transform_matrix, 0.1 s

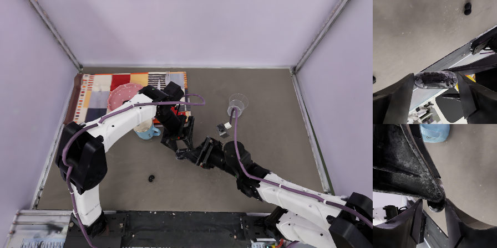R 226 -15 132, 54 75 -38, 12 -52 -85, 34. L 256 6 122, -24 -48 -84, -11 -85 51, 65. Camera 12 -10 801, 45 1 -89, 1 -100 0
right matrix: 0.835 0.120 0.537 0.226 -0.409 -0.518 0.752 -0.015 0.369 -0.847 -0.383 0.132; gripper: 0.034
left matrix: 0.964 -0.106 -0.245 0.256 -0.215 -0.853 -0.475 0.006 -0.159 0.511 -0.845 0.122; gripper: 0.065

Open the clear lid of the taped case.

right matrix: 0.825 0.118 0.552 0.226 -0.421 -0.522 0.741 -0.016 0.376 -0.845 -0.381 0.130; gripper: 0.033
left gripper: 0.040
